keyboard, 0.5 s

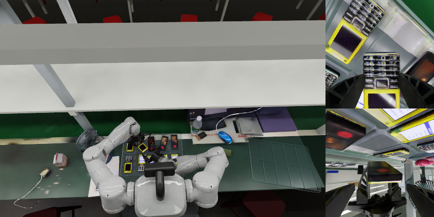R -112 1285 489, -70 34 62, -67 -1 -75, 80. L -174 1324 551, 9 99 -10, 78 -1 63, 55. Camera 1391, 1 83 56, 100 -1 0

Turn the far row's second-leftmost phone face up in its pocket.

L> d3 f12 w19 i7 e17 j3 x11
